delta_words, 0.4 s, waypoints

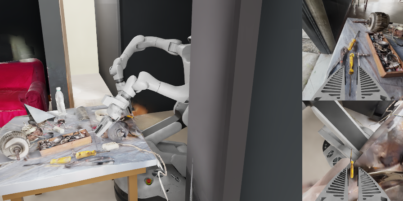R -167 779 1864, 26 95 -16, -51 -1 -86, 29. L -291 664 1306, -60 74 -29, -44 0 90, 34. Base. Camera 800, 0 34 94, 100 0 0

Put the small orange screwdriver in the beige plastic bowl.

R right 3 down 7 near 3 tipaway 0 open 2 L right 0 open 2
